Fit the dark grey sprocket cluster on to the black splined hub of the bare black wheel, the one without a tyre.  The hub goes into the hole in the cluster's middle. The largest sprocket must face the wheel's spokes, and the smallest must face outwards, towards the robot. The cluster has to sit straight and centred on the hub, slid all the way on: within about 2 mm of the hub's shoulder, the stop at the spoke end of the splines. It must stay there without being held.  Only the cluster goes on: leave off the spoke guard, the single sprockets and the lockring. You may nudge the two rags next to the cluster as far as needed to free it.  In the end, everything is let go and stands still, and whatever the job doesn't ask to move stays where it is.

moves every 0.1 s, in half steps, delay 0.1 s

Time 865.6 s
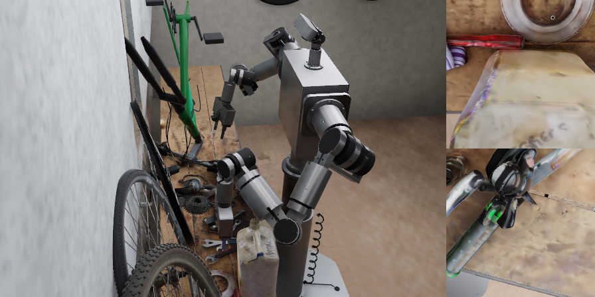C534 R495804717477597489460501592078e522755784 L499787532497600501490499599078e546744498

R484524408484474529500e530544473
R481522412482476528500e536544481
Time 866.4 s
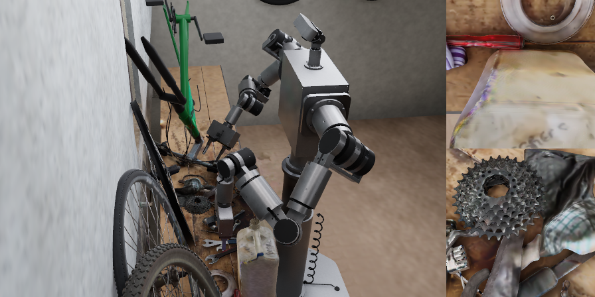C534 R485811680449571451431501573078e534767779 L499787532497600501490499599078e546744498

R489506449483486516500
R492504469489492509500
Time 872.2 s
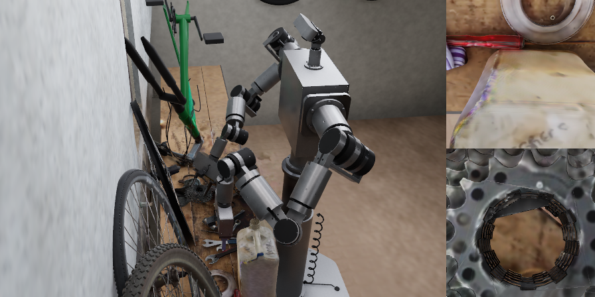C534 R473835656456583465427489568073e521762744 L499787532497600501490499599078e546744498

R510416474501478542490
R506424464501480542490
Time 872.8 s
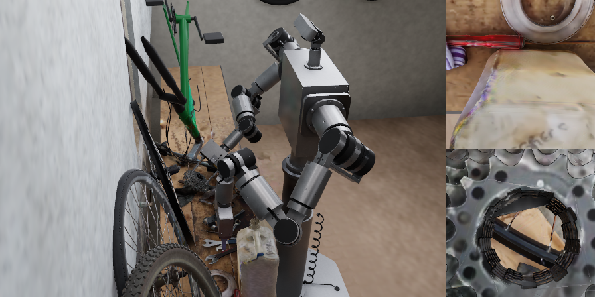C534 R475808645430553452428451549073e522763745 L499787532497600501490499599078e546744498

R508426458501480542490
R508426458501480542490
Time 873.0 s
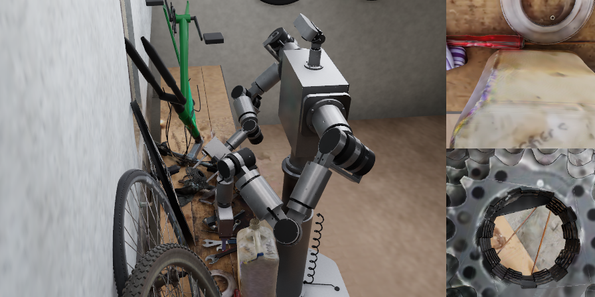C534 R476803642428546448431443546073e522763745 L499787532497600501490499599078e546744498

R508424458500480544490
R508424458500480544490
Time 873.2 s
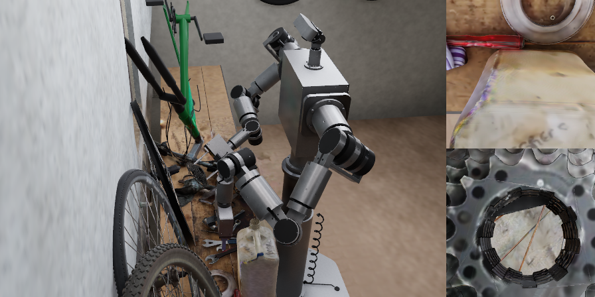C534 R477795637426534442438433541073e521762743 L499787532497600501490499599078e546744498

R506426458501480542490
R504426457501478542490
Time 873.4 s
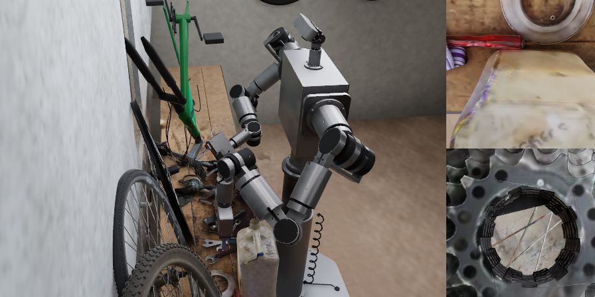C534 R478787633426522437446424536073e520761742 L499787532497600501490499599078e546744498

R485442465500482535490
R469458470499488527490
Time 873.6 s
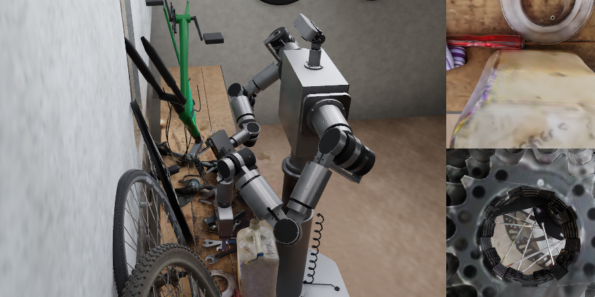C534 R477779628429510430457415532073e517757741 L499787532497600501490499599078e546744498

R471478479500494515490
R479490488502498507490
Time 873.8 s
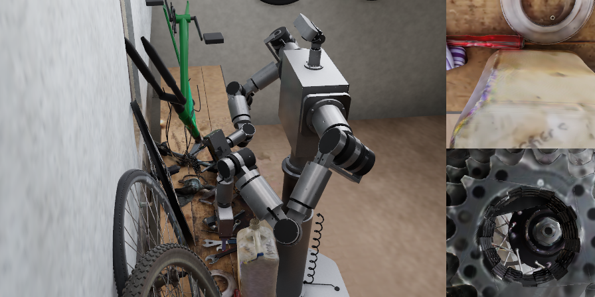C534 R474777626430506429462413531073e515755740 L499787532497600501490499599078e546744498

R489496495
hold
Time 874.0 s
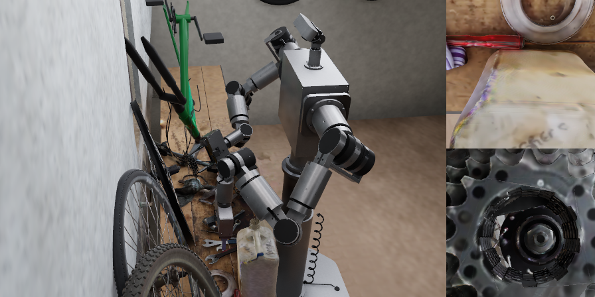C534 R473776625430506428462413530073e515755740 L499787532497600501490499599078e546744498

hold
hold
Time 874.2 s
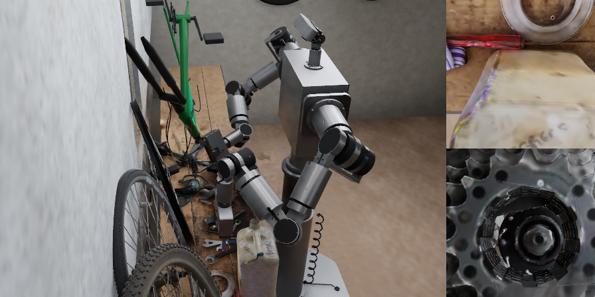C534 R472776625430506428462413530073e515755740 L499787532497600501490499599078e546744498

R492500498
R486498498
R476498495
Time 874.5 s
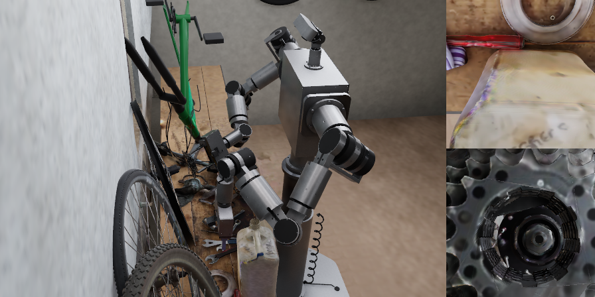C534 R471776625430506428462412530073e515754739 L499787532497600501490499599078e546744498

R467500493499502502490
R471500492e507506491
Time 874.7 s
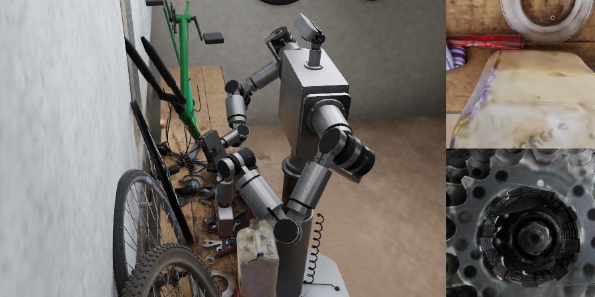C534 R467776624430505429463412531073e514754739 L499787532497600501490499599078e546744498

R479502492e507508496
R489504495
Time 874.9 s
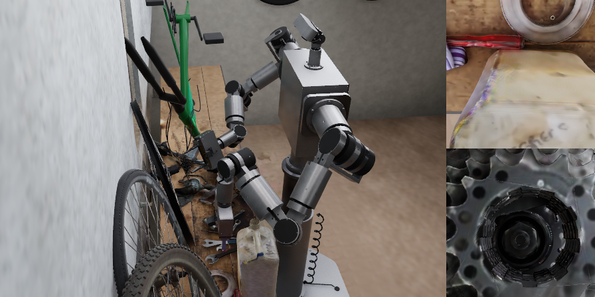C534 R465776623430504429463412531073e515754738 L499787532497600501490499599078e546744498

R492502498
hold
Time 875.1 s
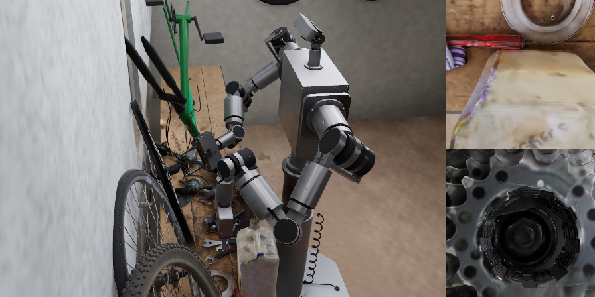C534 R464777623430505429463412531073e515754738 L499787532497600501490499599078e546744498

hold
hold
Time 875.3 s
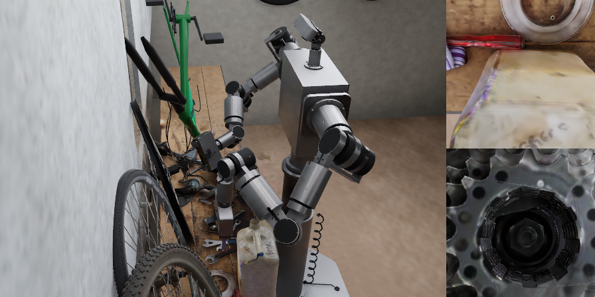C534 R464777623430505429463412531073e515754738 L499787532497600501490499599078e546744498

hold
R497500497
R493502496
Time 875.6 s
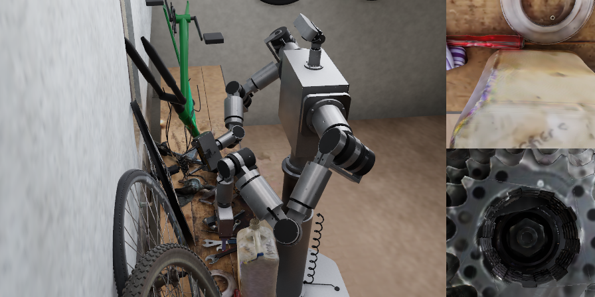C534 R464777623430505429463412531073e515754737 L499787532497600501490499599078e546744498

R491502495
R493500496
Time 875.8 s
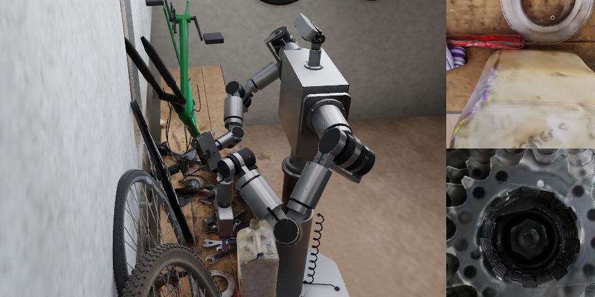C534 R463777623430505429463412531073e515754737 L499787532497600501490499599078e546744498

R495500496
R492502498e508510500
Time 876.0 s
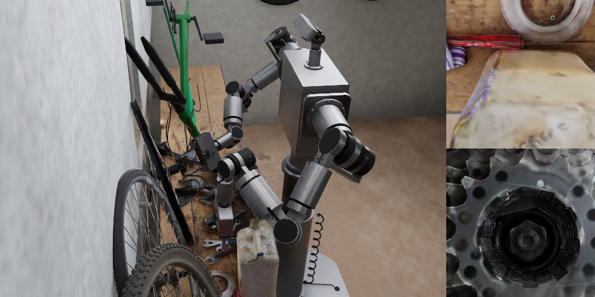C534 R462777622430505429463412531073e515754736 L499787532497600501490499599078e546744498

R492502498e508512500
R494502498
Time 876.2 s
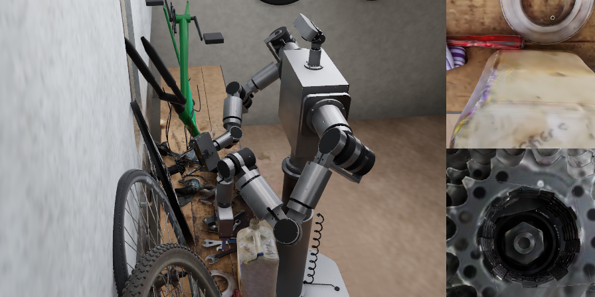C534 R461778622430505429463412531073e516754736 L499787532497600501490499599078e546744498

R494502498
R492502498
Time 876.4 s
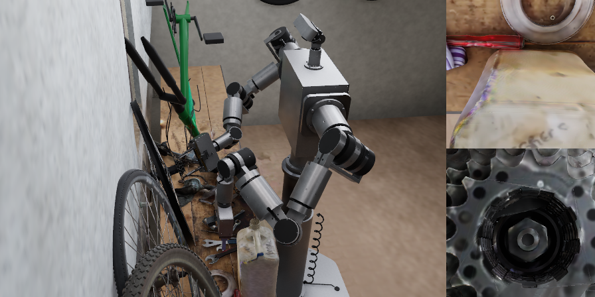C534 R461778622430505429463412531073e516755736 L499787532497600501490499599078e546744498

R487502494
R485502494
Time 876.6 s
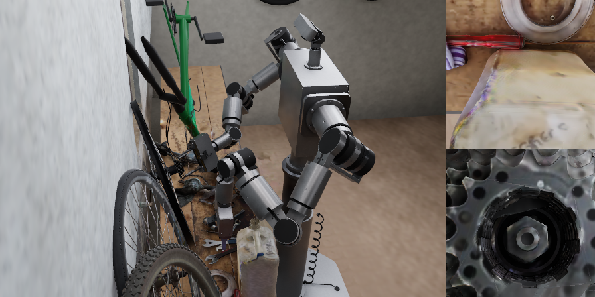C534 R460778621430505429463412531073e516755736 L499787532497600501490499599078e546744498

R485504494
R485504494
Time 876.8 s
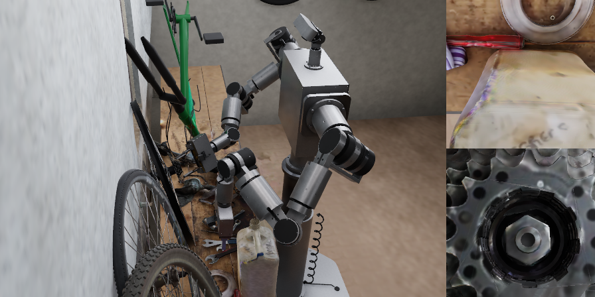C534 R458778621430505429463412531073e516754734 L499787532497600501490499599078e546744498

R487502494
R489502495e507506496
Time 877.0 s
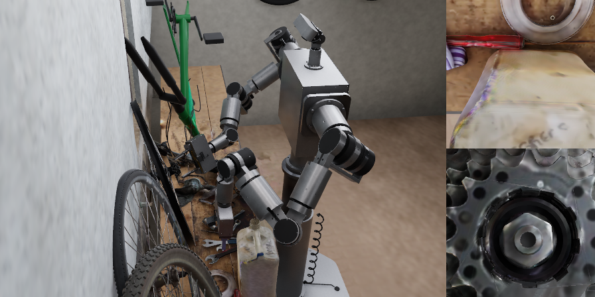C534 R456779620430505429463412531073e516754733 L499787532497600501490499599078e546744498

R492502498e507508498
hold
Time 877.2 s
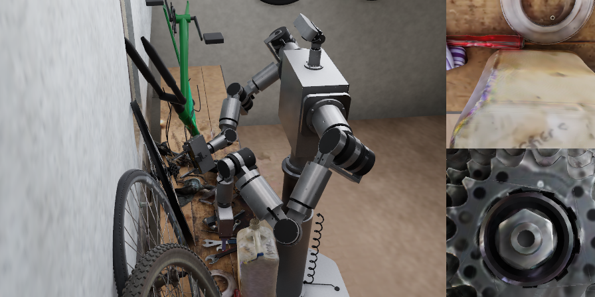C534 R455779620430505429463412531073e516754733 L499787532497600501490499599078e546744498

hold
hold
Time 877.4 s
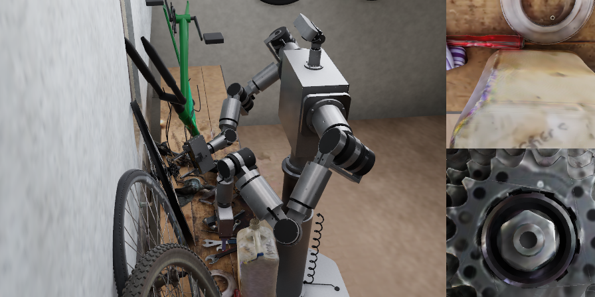C534 R455779620430505429463412531073e517754733 L499787532497600501490499599078e546744498

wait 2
R498500499
R497500497
R494502498
R494500498
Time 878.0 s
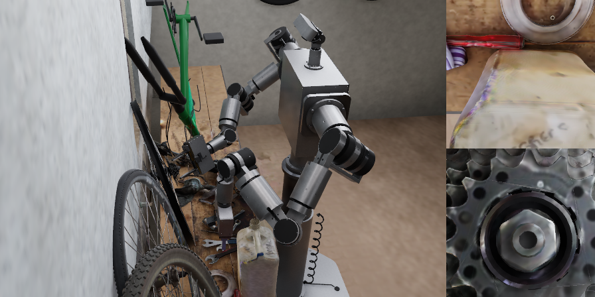C534 R455779620430505429463412531073e517754733 L499787532497600501490499599078e546744498

R496500499
R496500499
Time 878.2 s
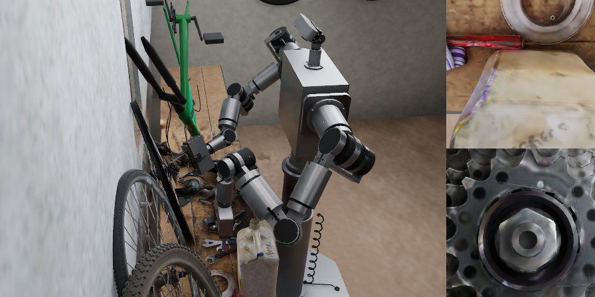C534 R454779620430505429463412531073e517754732 L499787532497600501490499599078e546744498

hold
R498500499
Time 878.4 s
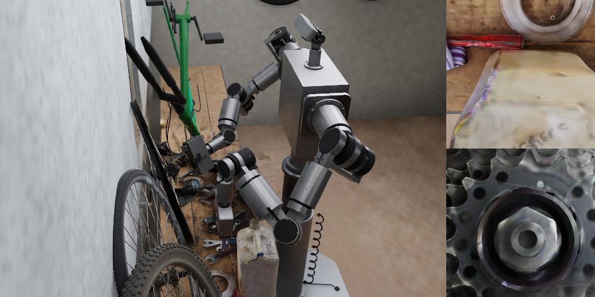C534 R454779619430505429463412531073e517754732 L499787532497600501490499599078e546744498

hold
hold
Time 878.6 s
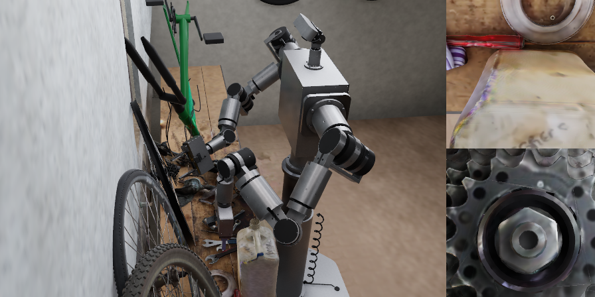C534 R454779619430505429463412531073e517754732 L499787532497600501490499599078e546744498

hold
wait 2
R500500500500500500514
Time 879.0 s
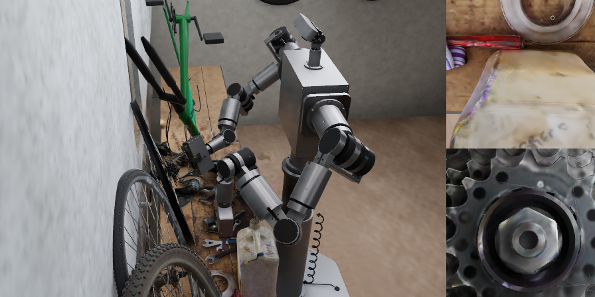C534 R454779619430505429463412531073e517754732 L499787532497600501490499599078e546744498

R500500500500500500505
hold
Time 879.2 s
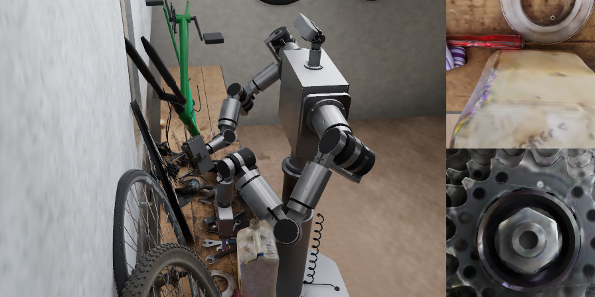C534 R454779619430505429463412531081e517754732 L499787532497600501490499599078e546744498

hold
hold
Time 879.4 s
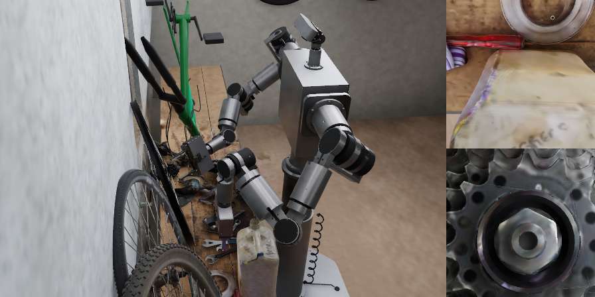C534 R454779619430505429463412531079e517754732 L499787532497600501490499599078e546744498

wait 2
R508498502
R515496504
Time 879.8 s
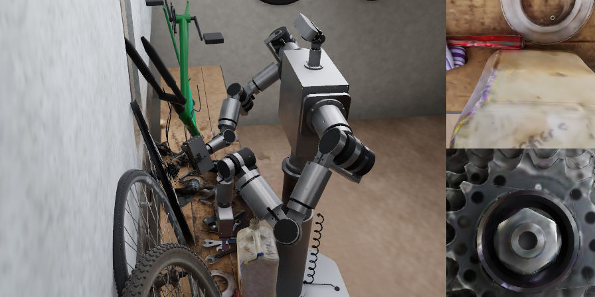C534 R454779619430504429464412530078e517754732 L499787532497600501490499599078e546744498

R524494509
R530492513
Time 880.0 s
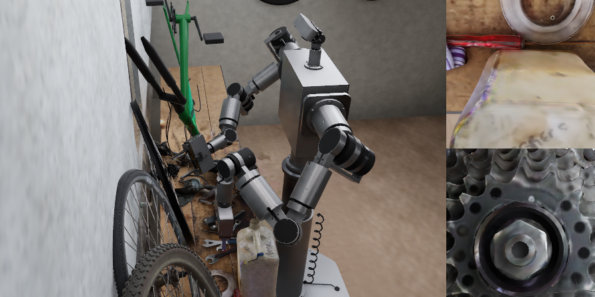C534 R456778620430504429464412530078e517754733 L499787532497600501490499599078e546744498

R539492515
R547490517
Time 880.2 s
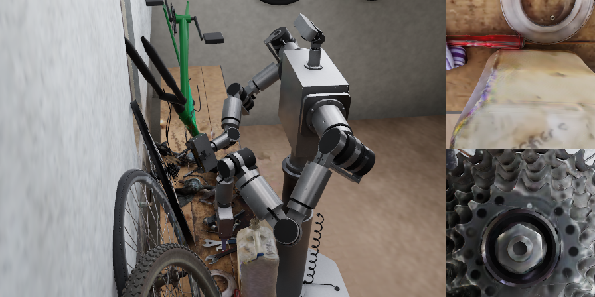C534 R461777621430504429464412530078e517756736 L499787532497600501490499599078e546744498

R556488522
R564486524
